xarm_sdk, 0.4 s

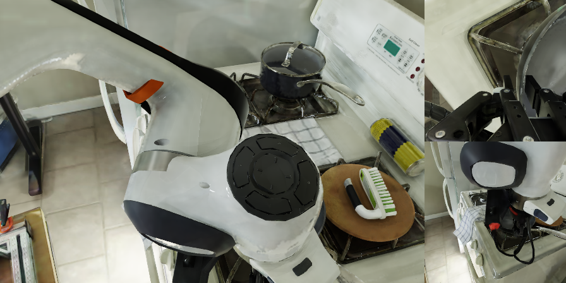R 471 -172 83, 22 25 -94, 57 75 33, 23. Camera 273 -395 603, 32 65 -69, 90 -44 0
arm.set_servo_cartesian([471.0, -172.1, 82.8, 160.4, 1.1, 142.5])
arm.set_gripper_position(217)

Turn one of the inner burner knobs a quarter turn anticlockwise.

arm.set_servo_cartesian([389.5, -118.3, 93.0, 173.5, 5.1, 160.3])
arm.set_gripper_position(214)
